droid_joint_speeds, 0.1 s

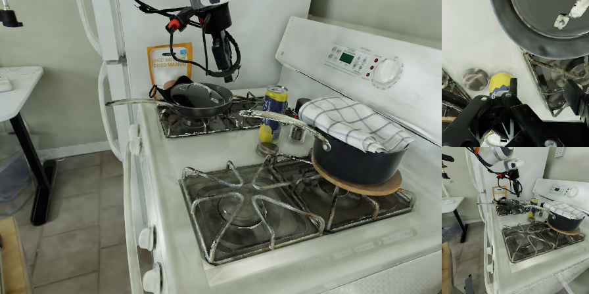R joints 1 15 17 -102 -23 126 73, 667 149 159, 26 -16 -95, 68 73 6, 55. Camera 229 -367 366, 54 65 -54, 79 -61 5

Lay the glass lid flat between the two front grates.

[-0.01, 0.27, 0.14, 0.55, 0.53, -0.62, -0.06, 0.54]
